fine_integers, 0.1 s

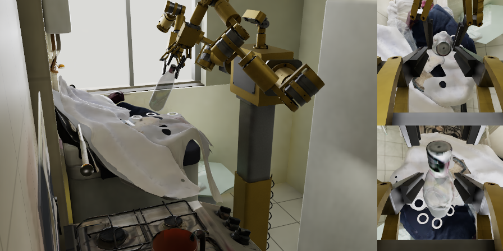R 379 -128 436, 36 52 -77, 93 -12 35, 56. L 367 -95 493, 25 -48 -84, -95 4 -30, 49. Camera 936 1678 854, -32 -88 -34, -94 34 0
37886,-12794,43558,-20232,-19970,-9944,5571,36671,-9470,49308,19190,-21590,8225,4941

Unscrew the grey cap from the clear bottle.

37884,-12773,43576,-20218,-19961,-9949,948,36506,-9799,49097,19220,-21658,8114,4929
